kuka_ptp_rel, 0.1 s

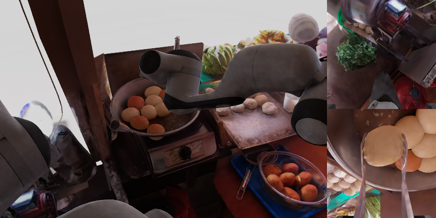R joints 56 24 -18 -94 -44 122 -38, 597 68 342, 58 -41 -71, 57 82 0, 47. L joints 32 -59 15 -153 13 95 35, 154 512 408, 0 -1 -100, 75 -66 0, 78. Camera -242 279 983, 72 -15 -67, -20 -98 0

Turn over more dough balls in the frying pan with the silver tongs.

R: PTP_REL {A1 1.92, A2 1.44, A3 -0.49, A4 0.18, A5 -3.15, A6 -2.34, A7 3.75}
R: GRIP(45.4)
